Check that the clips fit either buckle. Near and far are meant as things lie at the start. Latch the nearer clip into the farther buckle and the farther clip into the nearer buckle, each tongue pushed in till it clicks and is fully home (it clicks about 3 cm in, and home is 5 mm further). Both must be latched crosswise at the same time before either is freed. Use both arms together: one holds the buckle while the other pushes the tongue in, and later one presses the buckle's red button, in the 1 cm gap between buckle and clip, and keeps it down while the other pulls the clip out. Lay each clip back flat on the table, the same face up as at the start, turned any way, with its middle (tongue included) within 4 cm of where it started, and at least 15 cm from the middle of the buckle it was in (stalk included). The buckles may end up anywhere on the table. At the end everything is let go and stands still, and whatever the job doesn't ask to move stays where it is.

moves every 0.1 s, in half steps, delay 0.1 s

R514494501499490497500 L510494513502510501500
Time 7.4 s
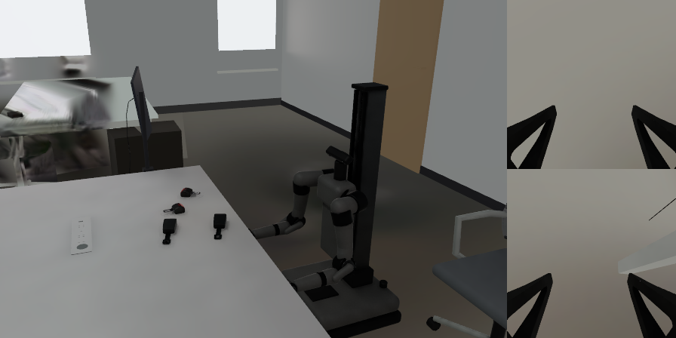C520 R445822760427567484462479590089e558769796 L496822627436566460466522591089e602769681

R530490505497480497500 L519486523504520501500
R555476513497460492500 L545480545507540498500
R582480521497446486500 L564482568510554495500
R592476527500440485495 L574478574511560494494
R590474529499440487495 L576478570511560494494
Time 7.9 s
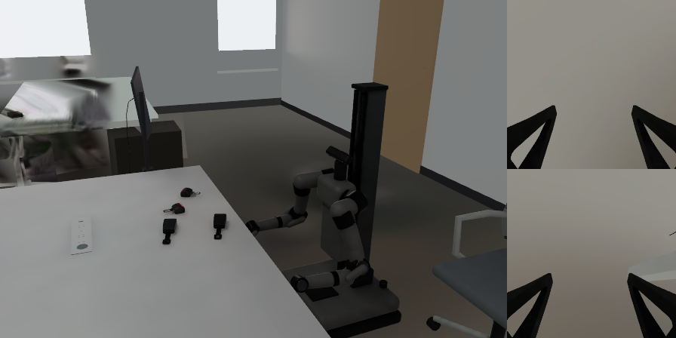C520 R456816759439569461435485575088e562766811 L503815639426566486496516599088e617767674

R587468523501440487494 L572470563509560495494
R591468520501438486500 L570468568507562492500
R592468519503438486495 L570470573508562490500
R591468520505438487500 L569470570508560490500
R589472515505442487500 L563472563506556491495
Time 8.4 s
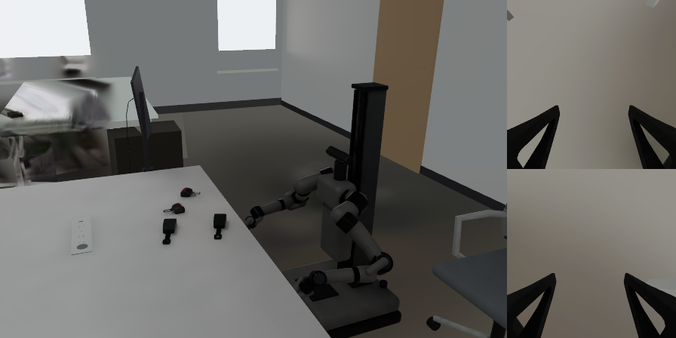C520 R476806765473574438406493532080e566752835 L519806657435569532549506587082e635755662

R584476516505446487500 L560476560506552491495
R563484510504462491500 L543482543503536493500
R543492506503476493500 L528490526502522494500
R526496499502488494500 L513496511501510498500
R515498500501494498500 L504498501
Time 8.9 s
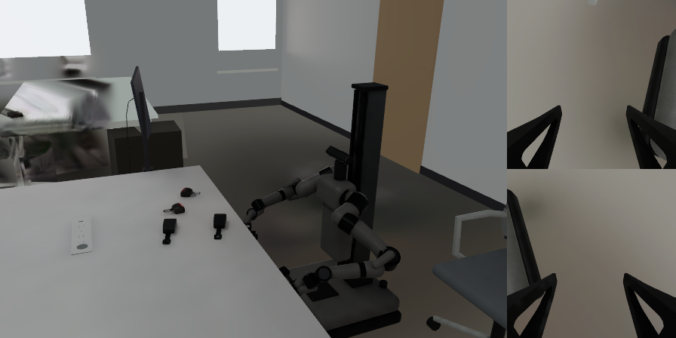C520 R489801768499577436400499501079e567742842 L530801668453571553575500566076e640746656

R507498498
R506502500
R507500498
R504498500
R507500498
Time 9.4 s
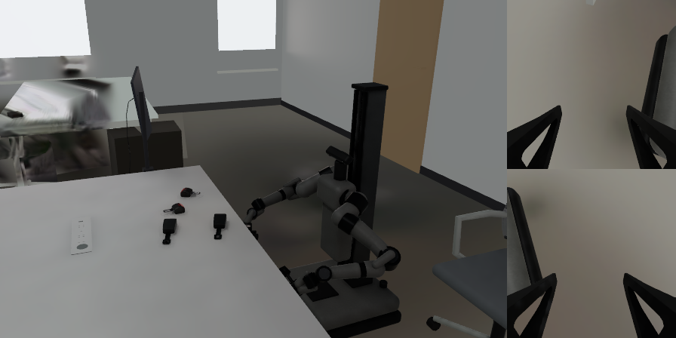C520 R490801768499577436400499499079e567741843 L530801668454571553575500566076e640745656

R503498497
hold
hold
R500486500e498486499 L500486500e498486499
R500472500e498472499 L500472500e498472499
R499466502e499462497 L500466500e497462501
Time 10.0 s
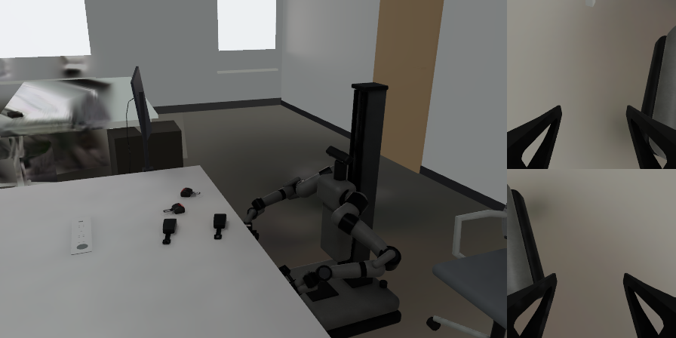C520 R491799767501576435400499498079e567740843 L530799668454570554576500565076e640744656

R501470503e503460493 L501470498e497458507
R501466503e504454491 L501464496e496452509
R495458502e504452491 L500458496e496450509
R492460503e504454491 L500460496e496452509
R499462504e504452489 L499458497e496448511
